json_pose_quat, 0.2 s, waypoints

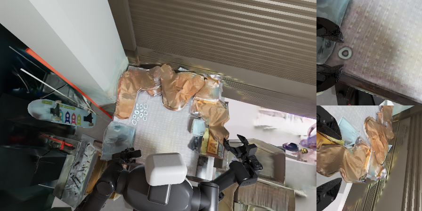R 378 -427 227, 74 35 -57, 42 -91 -2, 92. L 114 207 39, 10 -24 -96, -93 -37 0, 55. Camera 145 32 1368, 29 6 -96, 20 -98 0
{"right": {"position": [0.378, -0.427, 0.227], "rotation": [0.107, -0.867, -0.189, -0.450], "gripper": 0.092}, "left": {"position": [0.114, 0.207, 0.039], "rotation": [0.074, 0.821, -0.555, 0.110], "gripper": 0.055}}

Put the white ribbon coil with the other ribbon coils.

{"left": {"position": [0.115, 0.206, 0.034], "rotation": [0.073, 0.821, -0.556, 0.111], "gripper": 0.054}}
